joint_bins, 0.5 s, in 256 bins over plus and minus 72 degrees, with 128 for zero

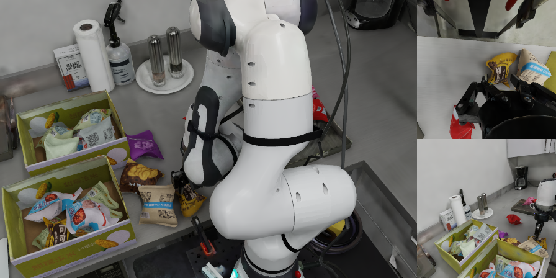R joints -12 32 5 -155 -32 189 21, 358 46 55, 2 14 -99, -5 99 14, 65. Camera -301 267 1103, 59 -25 -76, -40 -92 -1

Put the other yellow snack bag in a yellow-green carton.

133 134 124 131 129 132 129 191
